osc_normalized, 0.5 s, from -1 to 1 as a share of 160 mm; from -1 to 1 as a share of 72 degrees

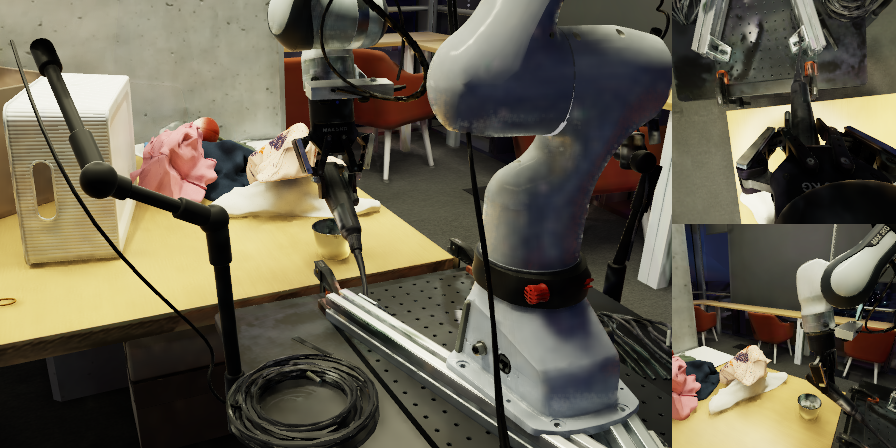R 414 86 144, -28 2 -96, 4 100 1, 49. Camera -582 444 515, 87 -31 -38, -34 -94 0

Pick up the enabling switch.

[-0.065, -0.084, -0.008, -0.001, 0.022, -0.024, 0.77]
